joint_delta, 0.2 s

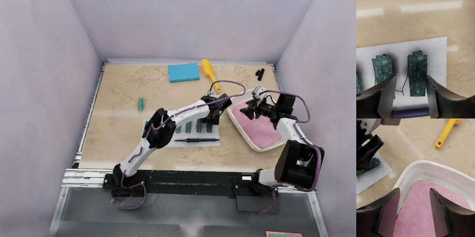R joints -15 80 46 -5 -57 -43, 360 -262 157, 60 71 -37, 79 -61 13, 47. L joints -54 139 120 -55 -18 -47, 328 -94 39, 40 -3 -92, -7 -100 0, 45. Camera -163 24 977, 47 4 -88, 5 -100 -2

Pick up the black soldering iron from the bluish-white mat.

R518496497471480466501 L521259190679472543501
